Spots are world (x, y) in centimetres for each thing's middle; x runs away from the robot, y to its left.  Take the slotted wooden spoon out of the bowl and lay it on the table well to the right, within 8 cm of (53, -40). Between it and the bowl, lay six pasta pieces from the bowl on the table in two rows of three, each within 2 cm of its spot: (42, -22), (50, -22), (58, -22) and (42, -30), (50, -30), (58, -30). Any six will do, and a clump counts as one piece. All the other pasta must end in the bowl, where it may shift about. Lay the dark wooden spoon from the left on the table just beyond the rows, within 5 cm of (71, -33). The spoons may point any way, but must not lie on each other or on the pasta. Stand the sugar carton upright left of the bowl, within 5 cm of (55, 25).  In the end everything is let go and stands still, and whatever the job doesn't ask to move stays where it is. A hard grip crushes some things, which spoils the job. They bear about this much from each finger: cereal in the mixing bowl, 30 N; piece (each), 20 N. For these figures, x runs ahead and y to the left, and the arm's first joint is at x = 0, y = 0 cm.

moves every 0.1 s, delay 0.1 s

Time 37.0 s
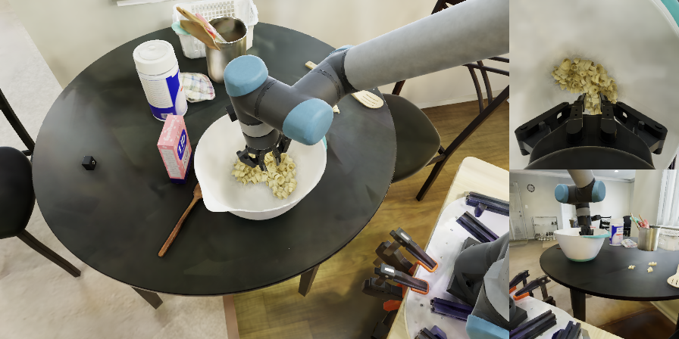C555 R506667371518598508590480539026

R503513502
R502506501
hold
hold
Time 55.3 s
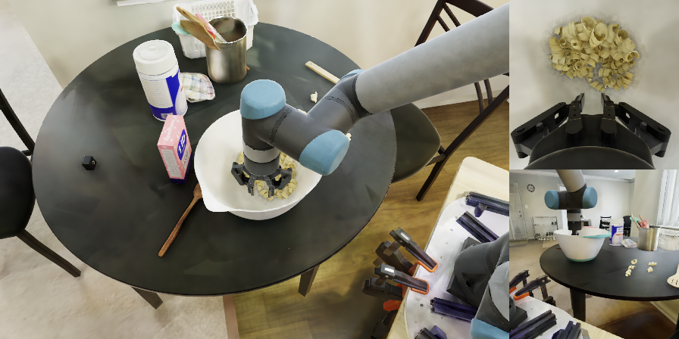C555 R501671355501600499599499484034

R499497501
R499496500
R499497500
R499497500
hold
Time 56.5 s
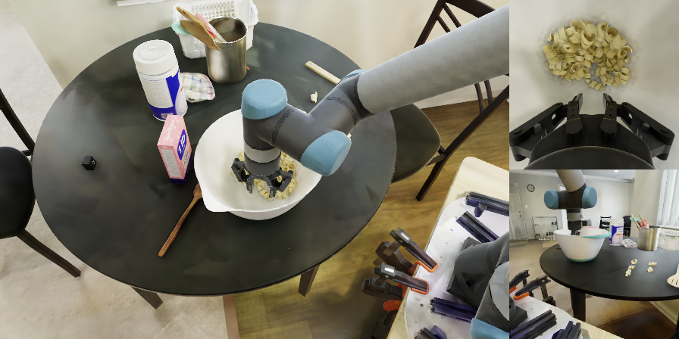C555 R501671355500600500594500466042

R504515500500525500500
R503520500499515500500
R503522501499505499500
R503520502
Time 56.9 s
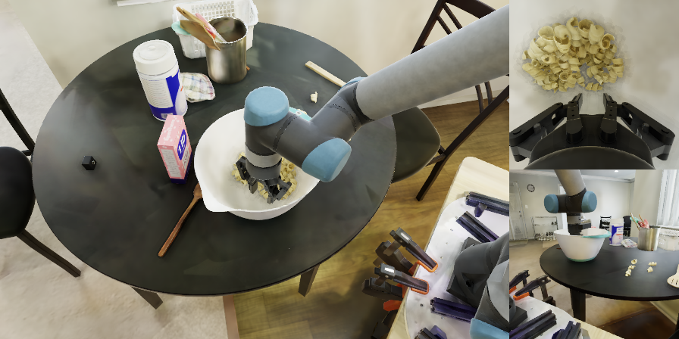C555 R501675355499600500581501441042

R505514504
R507510505
R506506504
R504505502
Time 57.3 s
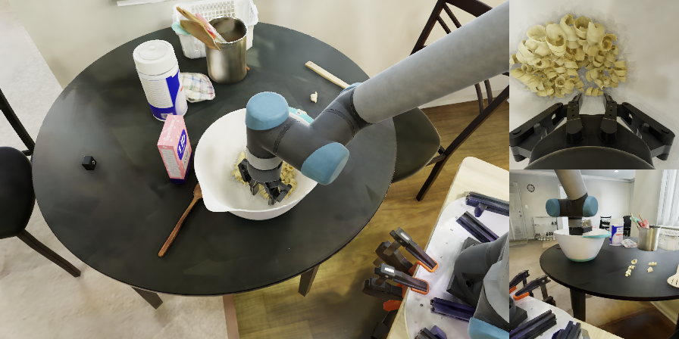C555 R502679356500600500581500441042

R502504500
R502503500
R502503500
R502502500
R501502500
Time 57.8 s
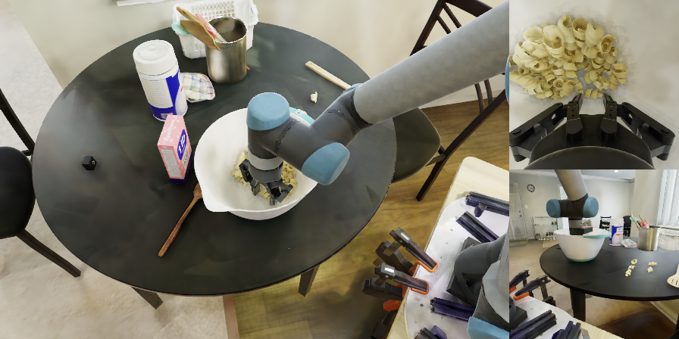C555 R503680356500600500580500441042

hold
hold
hold
hold
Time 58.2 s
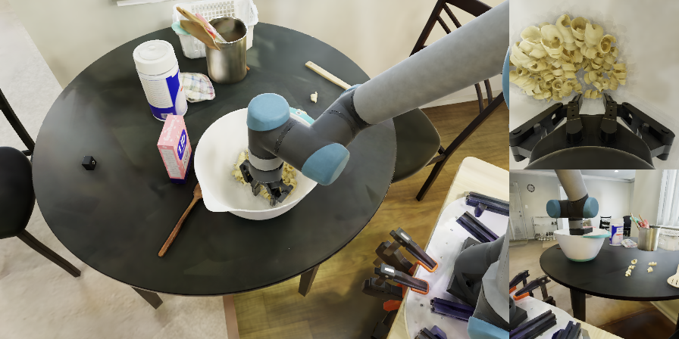C555 R503680356500600500580499441042

R500500500500496500500
R500499500500492500500
R500499500500493500489
R500500500500497500489
R499500500500500500490
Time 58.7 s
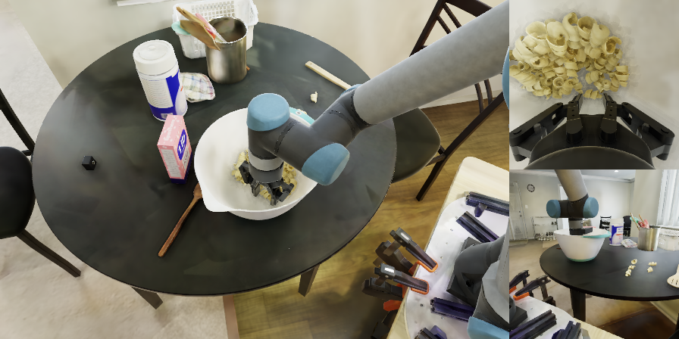C555 R503680356501600500584499446037

R499499500
R500499500
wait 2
R495496497
R490492494
R489481493
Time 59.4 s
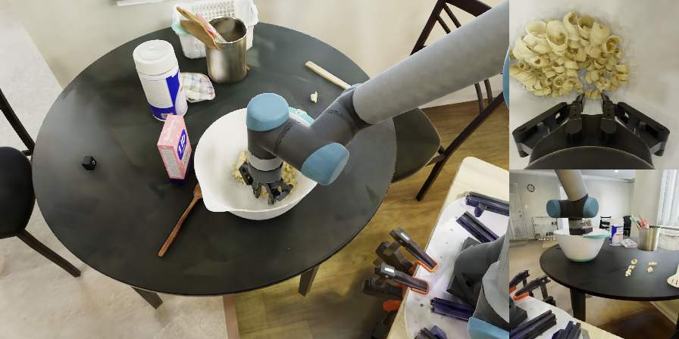C555 R502680356501600499584499446031

R492471494
R494462497
R495459498
R496472499
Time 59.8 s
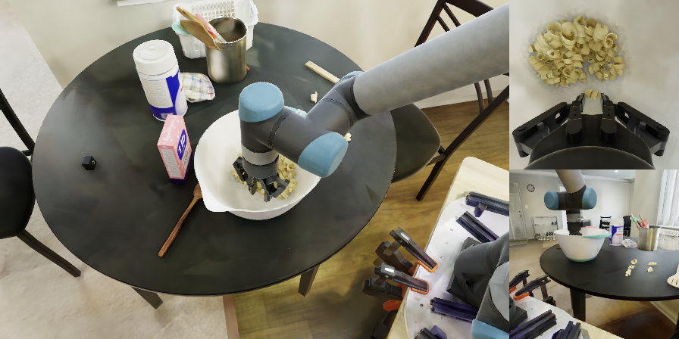C555 R500670354501600499584499446031

R498486499
R498498500
R499498501
R499498500
R499498500
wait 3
R506485507
R512471513
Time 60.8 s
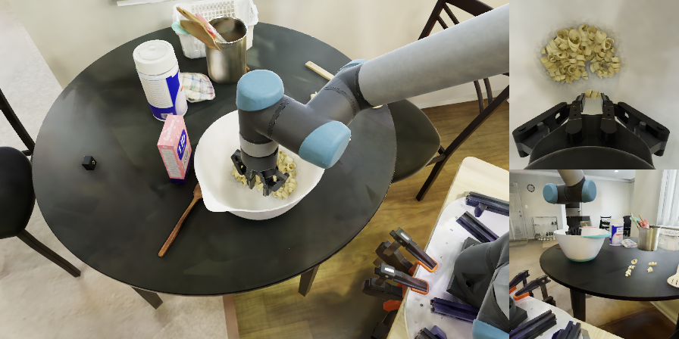C555 R499665354501600499584499446031

R527455527
R537450536
R547449545
R548451547
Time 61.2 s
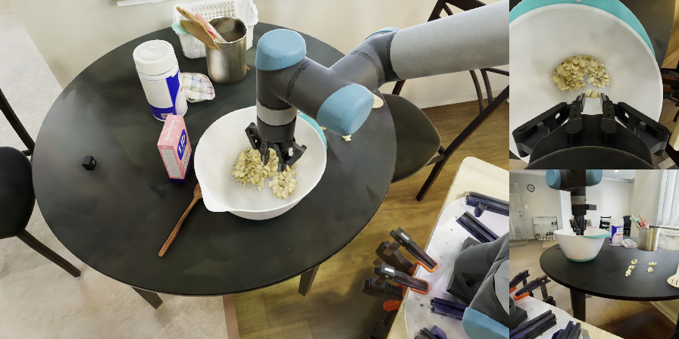C555 R509650363501600500584499446031

R552462550
R555470552
R559494552
R560510552
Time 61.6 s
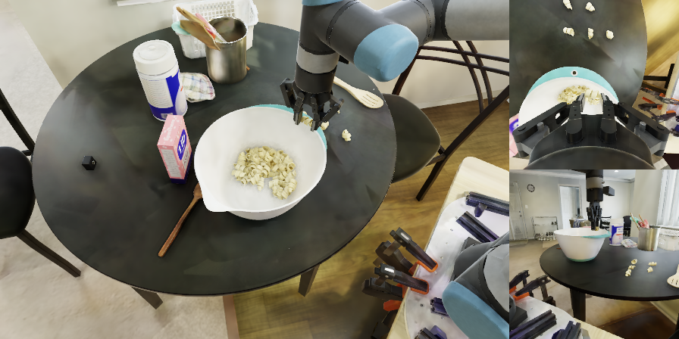C555 R528637381500600500584499446031

R558531549
R555539547
R553548544
R552550543
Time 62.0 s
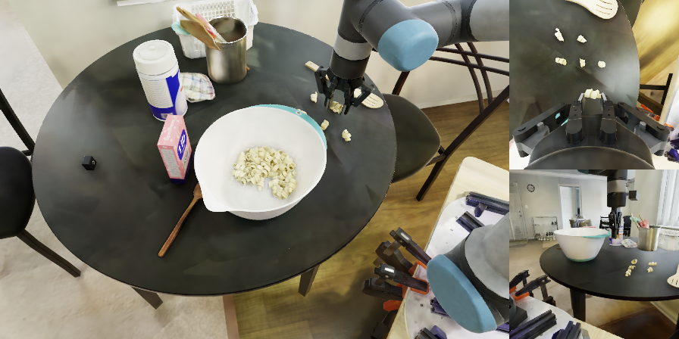C555 R549646399500600500584500446031

R550554542
R549555541
R544556536
R540556531
